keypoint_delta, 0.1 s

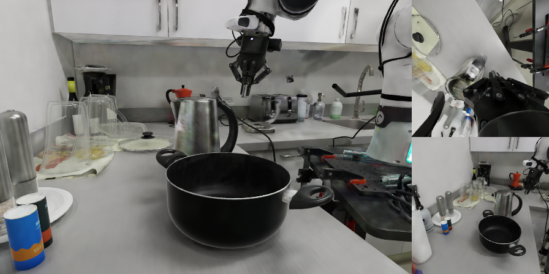R 115 41 724, -15 99 2, 88 14 -45, 0. Camera 282, 0 23 97, 100 0 0

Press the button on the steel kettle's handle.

R494499526489497478477496477
